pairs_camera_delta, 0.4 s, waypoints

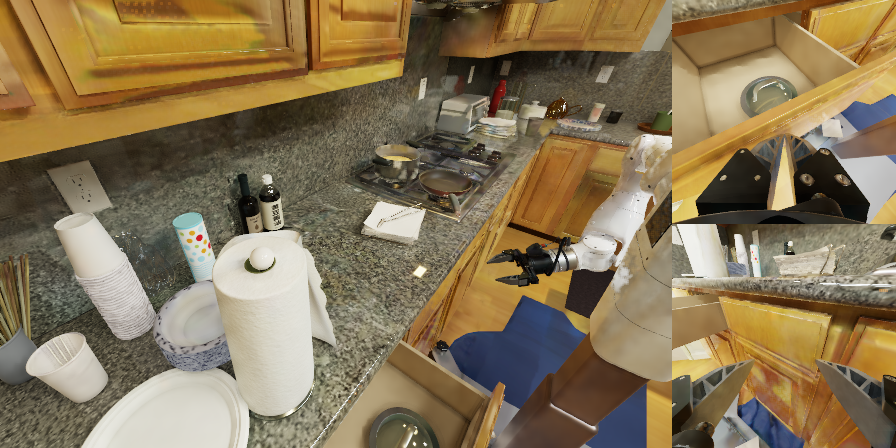R 535 157 958, -94 22 26, 9 -57 82, 78. L 236 477 479, -23 26 94, 94 -20 28, 0. Camera 580, 0 -82 -57

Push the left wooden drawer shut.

R: position x=+0 y=+0 z=+0 grip=-1 | L: position x=-45 y=-20 z=+31 rotation rx=+4.9 ry=-0.7 rz=+1.9
